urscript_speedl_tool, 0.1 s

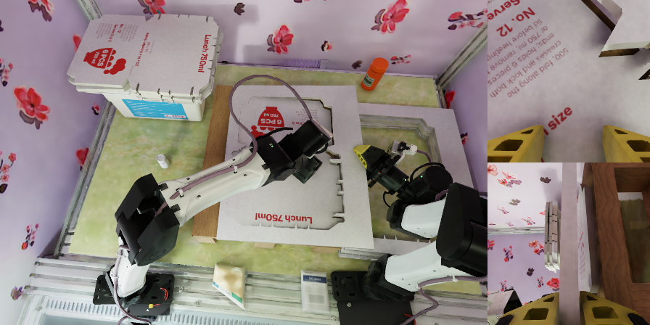R 287 664 335, -67 3 74, 4 100 -1, 9. L 152 675 317, 43 80 41, 70 -1 -71, 39. Camera 803, -1 91 41, 100 2 0

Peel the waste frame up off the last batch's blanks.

speedl(in_tool([-0.001, -0.024, 0.000, 0.00, 0.00, 0.00]), a=5) # right
rq_move(255) # right
speedl(in_tool([-0.001, 0.008, -0.001, -0.05, 0.05, -0.01]), a=5) # left
rq_move(147) # left
